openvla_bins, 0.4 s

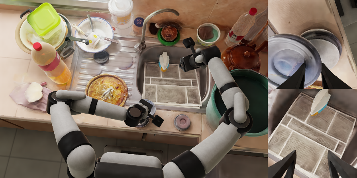R 249 -119 1157, -27 7 96, 91 -30 28, 49. L 38 127 1183, 3 29 96, -55 80 -23, 25. Camera 1225, 0 -33 -94

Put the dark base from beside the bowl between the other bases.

128 128 128 128 128 128 142 179 162 136 128 136 148 40
